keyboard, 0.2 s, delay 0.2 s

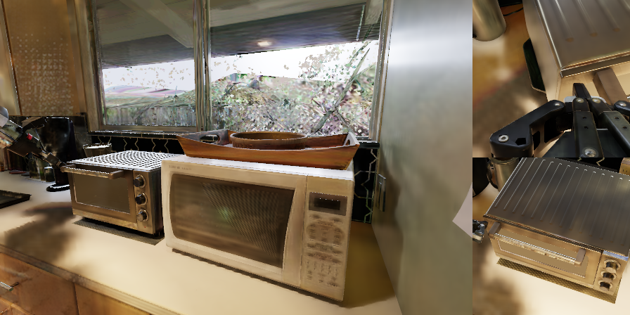R -669 193 862, 44 68 58, 79 1 -61, 0. Camera 439, 0 19 98, 100 0 0

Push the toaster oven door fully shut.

-
